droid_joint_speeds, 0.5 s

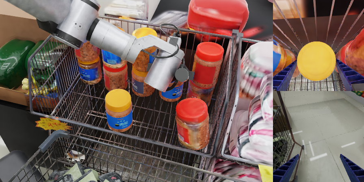R joints 2 -9 2 -121 -13 55 -96, 441 -212 225, 81 14 -56, 17 -98 2, 103. L joints -9 42 11 -55 -4 78 -16, 132 710 115, -37 66 -65, 87 49 -1, 94. Camera 593 70 792, -50 50 -71, 70 71 0

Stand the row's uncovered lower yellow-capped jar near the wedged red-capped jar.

[0.00, 0.00, 0.00, 0.00, 0.00, 0.00, 0.00, 0.00, -0.03, 0.00, -0.01, 0.08, -0.02, -0.04, -0.02, 0.30]
